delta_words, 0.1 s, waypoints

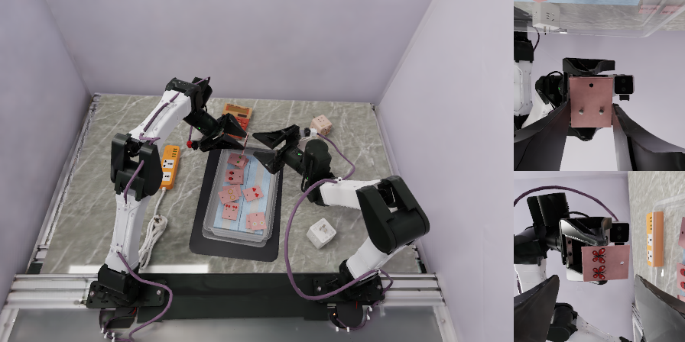R 55 731 558, -71 9 70, 6 100 -7, 77. L 0 743 572, 73 65 -21, 23 6 97, 43. Camera 933, 6 84 54, 100 -7 0

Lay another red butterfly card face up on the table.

R up 16 away 8 tipaway 3 cw 2 tipleft 3 open 1 L right 9 up 28 away 8 tipaway 2 ccw 1 tipright 5 close 5
